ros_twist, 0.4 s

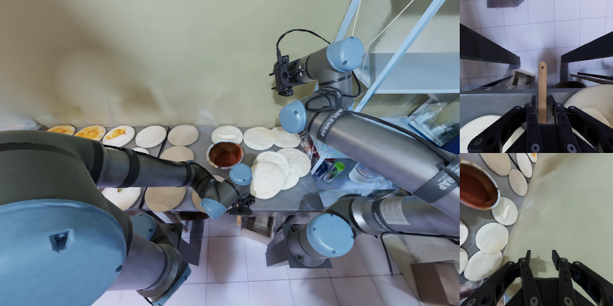R 534 -172 444, 74 34 -57, 52 24 82, 50. L 160 -32 20, -1 0 -100, 2 100 0, 32. Camera -111 1 771, 62 1 -78, 1 -100 -1

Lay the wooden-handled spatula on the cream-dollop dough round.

right_twist: {linear: {x: 0.000, y: 0.000, z: 0.000}, angular: {x: 0.00, y: 0.00, z: 0.00}}
right_gripper: {position: 0.050}
left_twist: {linear: {x: 0.060, y: -0.002, z: 0.000}, angular: {x: 0.00, y: 0.00, z: 0.00}}
left_gripper: {position: 0.032}
